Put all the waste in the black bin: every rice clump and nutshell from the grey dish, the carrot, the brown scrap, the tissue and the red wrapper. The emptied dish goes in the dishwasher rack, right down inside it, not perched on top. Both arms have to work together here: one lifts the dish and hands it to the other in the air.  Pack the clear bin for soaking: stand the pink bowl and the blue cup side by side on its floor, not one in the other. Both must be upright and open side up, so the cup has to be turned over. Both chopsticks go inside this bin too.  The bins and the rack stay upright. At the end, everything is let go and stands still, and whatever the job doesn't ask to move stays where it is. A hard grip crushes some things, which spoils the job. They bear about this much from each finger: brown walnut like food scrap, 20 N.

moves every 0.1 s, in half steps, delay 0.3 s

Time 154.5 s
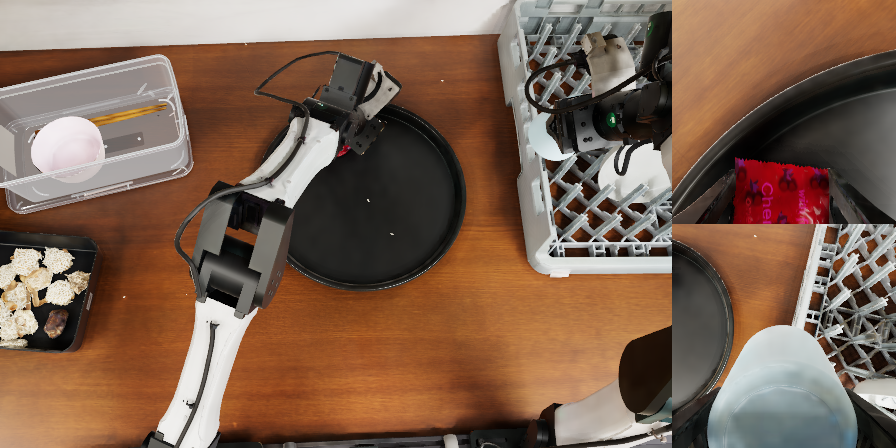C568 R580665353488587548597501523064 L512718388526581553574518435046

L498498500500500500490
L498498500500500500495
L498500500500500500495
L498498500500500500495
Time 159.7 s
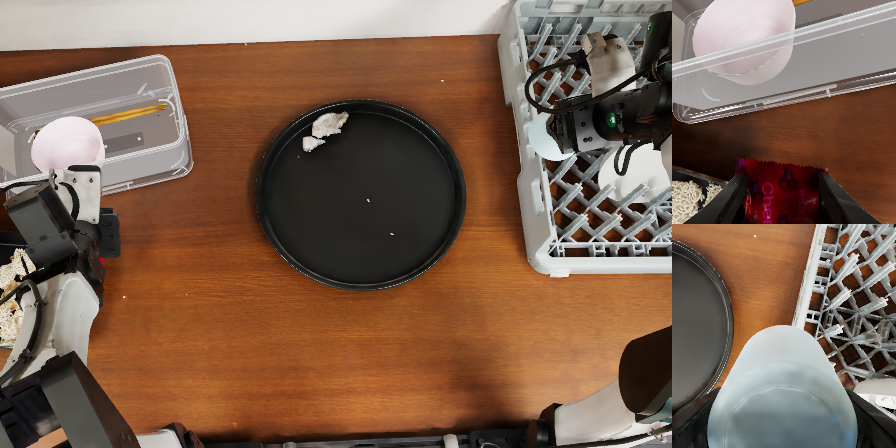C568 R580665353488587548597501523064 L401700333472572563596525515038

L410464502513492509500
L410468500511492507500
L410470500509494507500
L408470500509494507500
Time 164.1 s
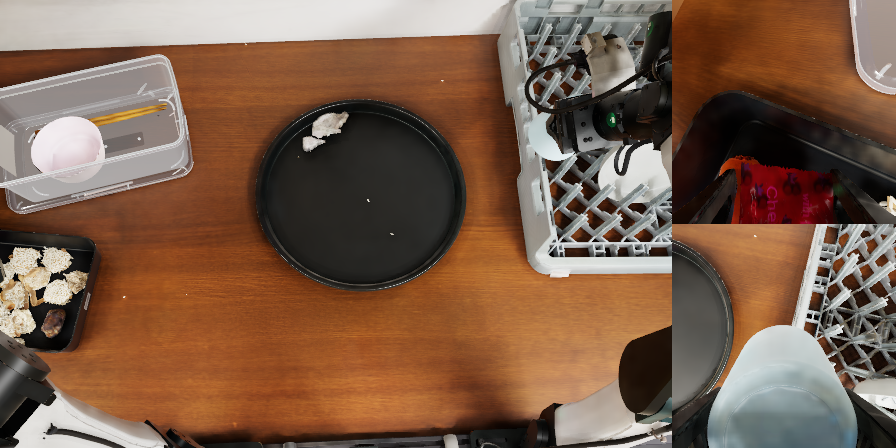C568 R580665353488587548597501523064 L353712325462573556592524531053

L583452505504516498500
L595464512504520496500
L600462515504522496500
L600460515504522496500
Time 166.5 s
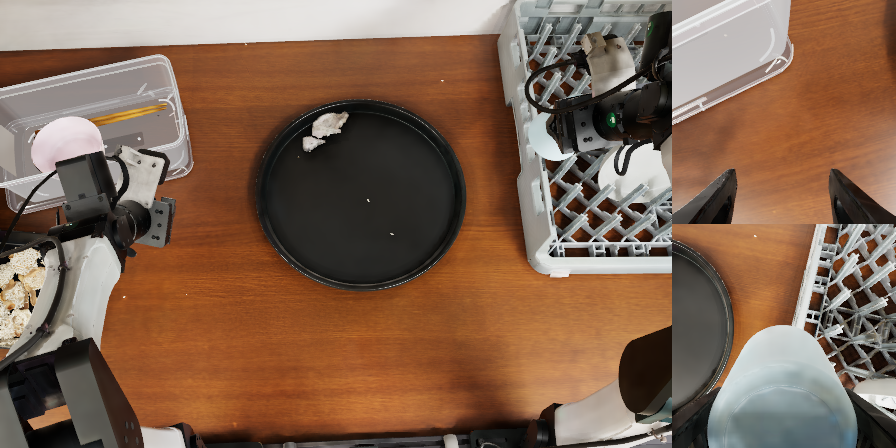C568 R580665353488587548597500523064 L433701340506584554597507478053

L572480546498510498500
L573480550498510498500
L573482550498510498500
L571484550498510498500
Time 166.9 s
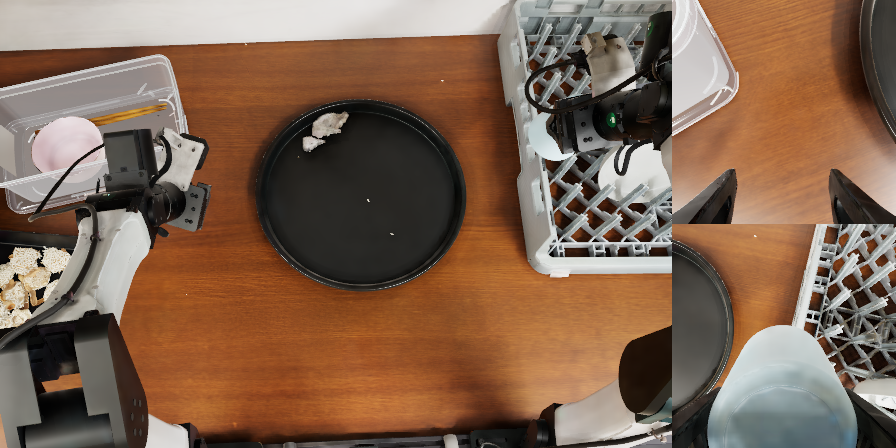C568 R580665353488587548597500523064 L445702346512587549595504469053

L571484552498510498500
L571482552498510498500
L571482554498510500500
L571484556498510500500
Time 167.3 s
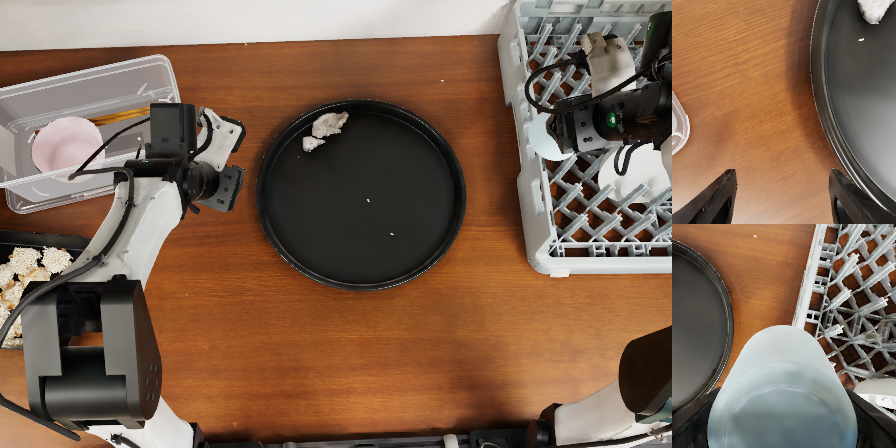C568 R580665353488587548597500523064 L458704353517589543592501461053

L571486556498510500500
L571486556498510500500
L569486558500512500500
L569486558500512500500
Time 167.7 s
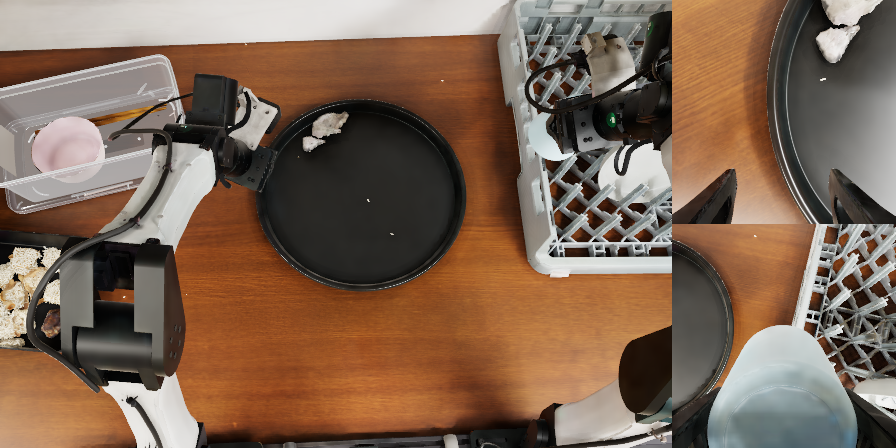C568 R580665353488587548597500523064 L470705362520591537589499454053

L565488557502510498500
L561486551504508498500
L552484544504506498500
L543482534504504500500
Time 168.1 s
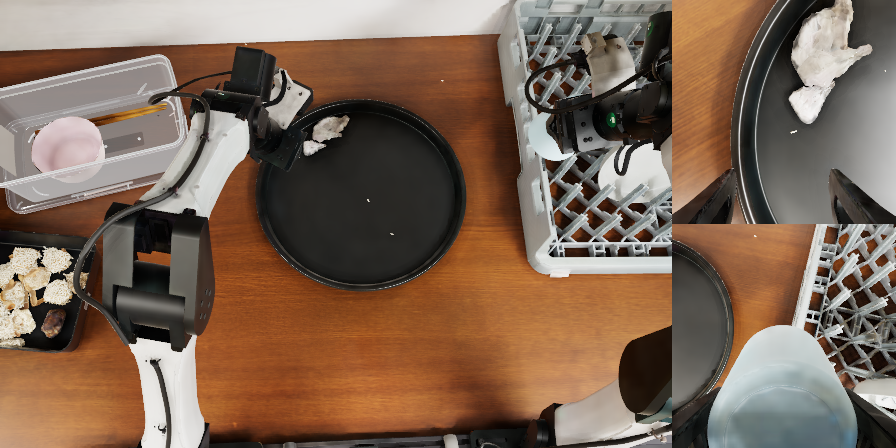C568 R580665353488587548597500523064 L481707371522592533585498448053

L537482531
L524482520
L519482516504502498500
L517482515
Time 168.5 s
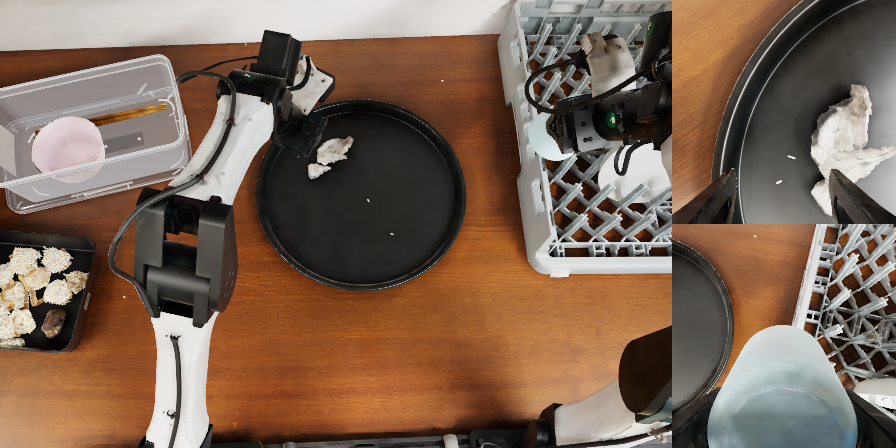C568 R580665353488587548597500523064 L488708377523592532583498445053

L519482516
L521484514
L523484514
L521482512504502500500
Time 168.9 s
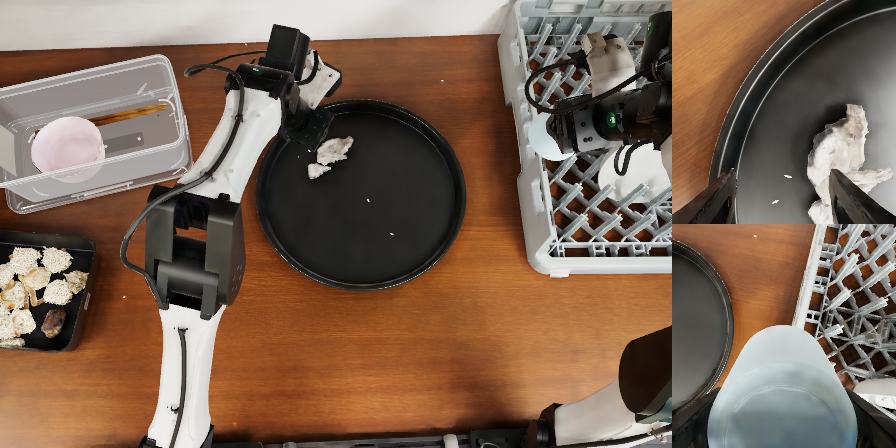C568 R580665353488587548597500523064 L490709379524592532583498445053

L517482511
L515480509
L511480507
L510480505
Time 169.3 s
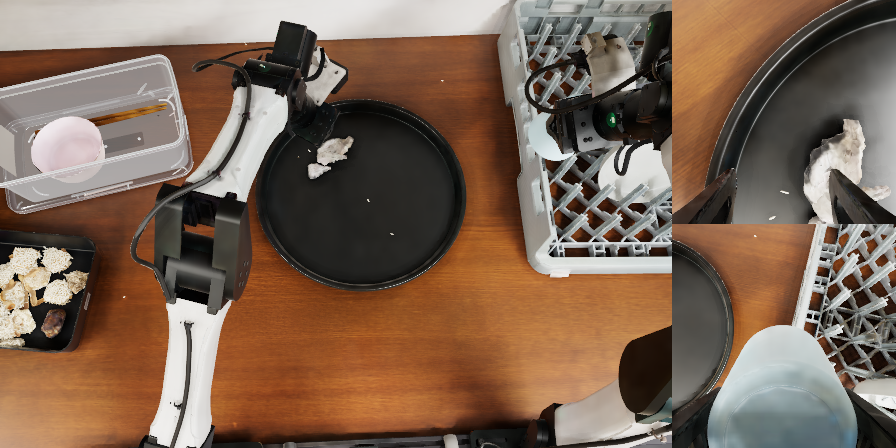C568 R580665353488587548597500523064 L492709381524592532583498444053

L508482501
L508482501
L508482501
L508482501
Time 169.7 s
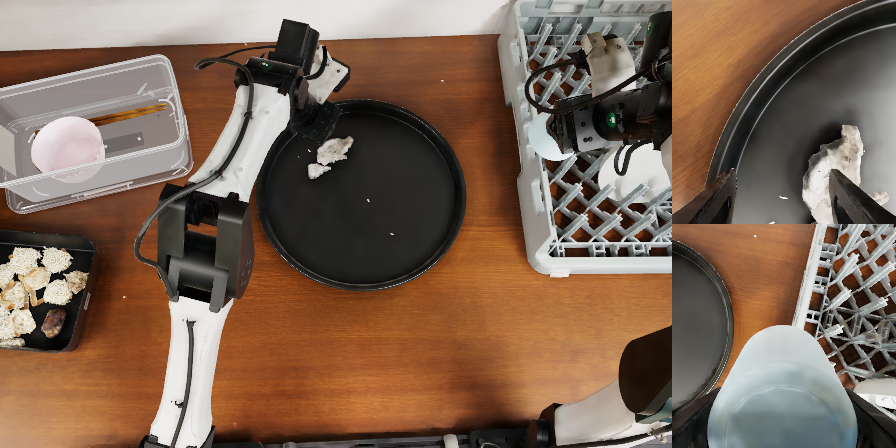C568 R580665353488587548597500523064 L493709381524592532582498443053

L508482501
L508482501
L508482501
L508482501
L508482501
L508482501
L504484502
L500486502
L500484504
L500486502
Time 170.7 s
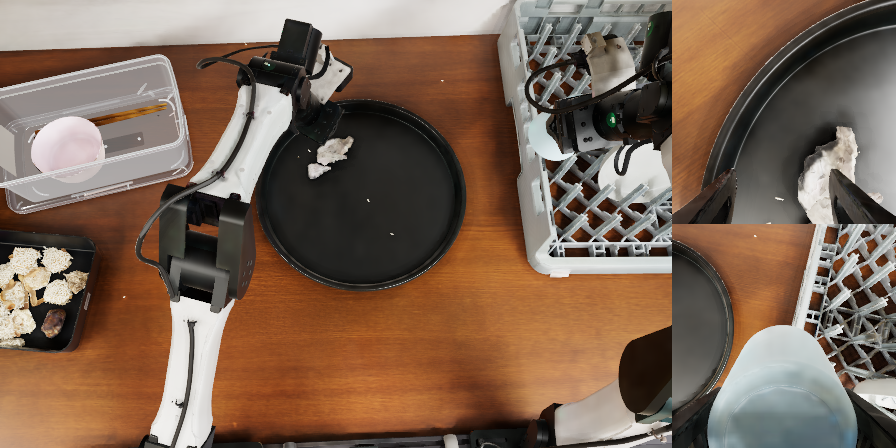C568 R580665353488587548597500523064 L494709381524592532582498443053

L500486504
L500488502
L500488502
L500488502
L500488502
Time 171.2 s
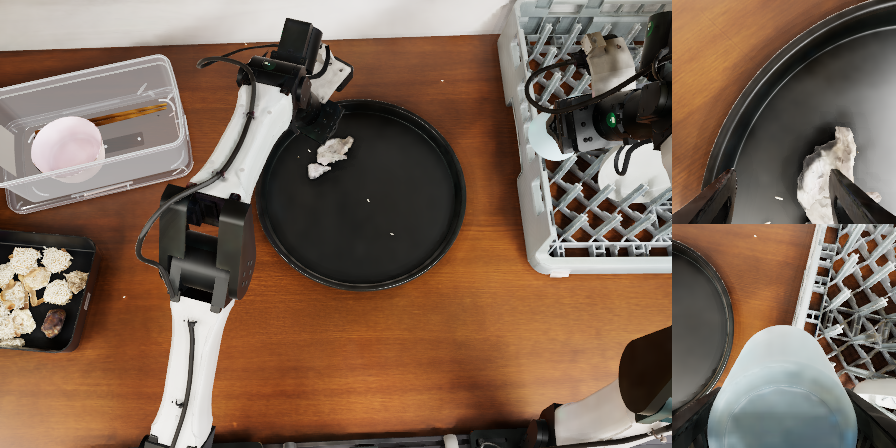C568 R580665353488587548597500523064 L494708381524592532582498443053

L500488502
L500488502
L500488502
L500488502
L503488494498500502500
L509490483496500502500
L519498468493502507500
L526506452487502509500
L524522458487502509500
L520530474491500507500
L505532486493498507500
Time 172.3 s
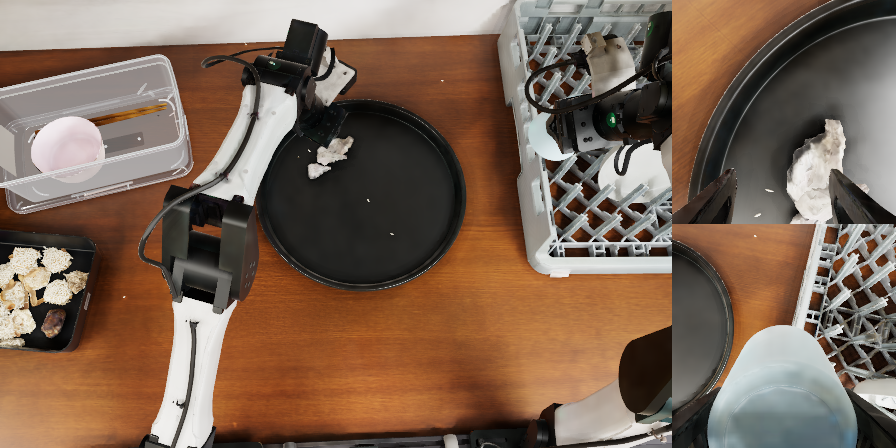C568 R580665353488587548597500523064 L496709377522594527582498442053

L497542492492498505500
L496546496494498505500
L498544498494498503500
L500538500
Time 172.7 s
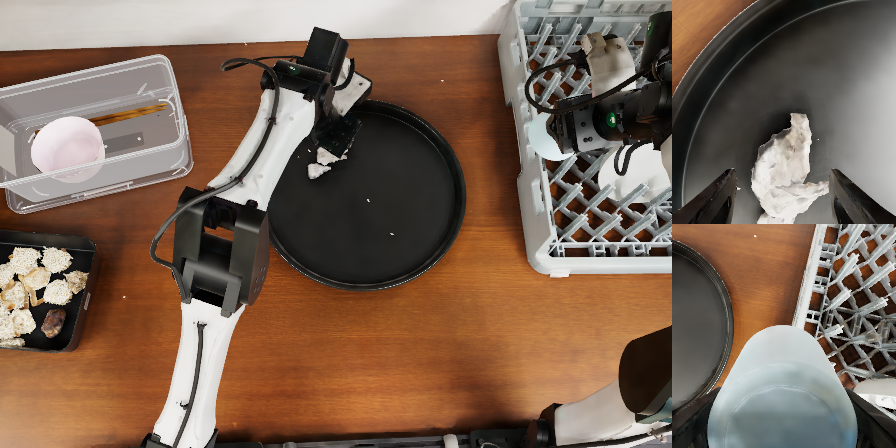C568 R580665353488587548597500523064 L500711374520595525581498442053

L500534500
L502530502
L503526506
L505522506
